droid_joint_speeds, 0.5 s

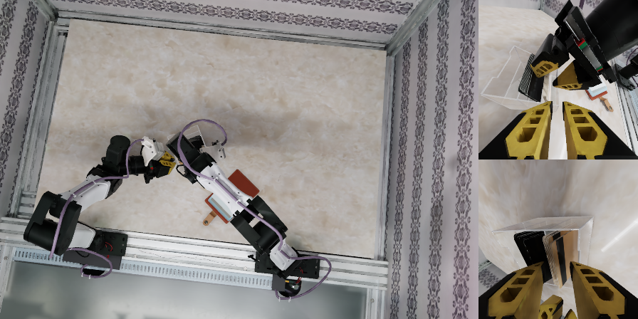R joints 49 113 79 -32 5 116, 305 37 56, 33 25 -91, -85 -34 -40, 33. L joints -15 89 27 22 49 9, 268 89 76, 25 -87 -43, -83 -42 37, 13. Camera 55 -150 1451, 18 2 -98, 11 -99 0

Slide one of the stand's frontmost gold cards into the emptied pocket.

[0.03, -0.08, -0.10, 0.03, 0.01, 0.04, 0.63, 0.00, -0.01, -0.01, 0.03, -0.02, -0.02, 0.85]
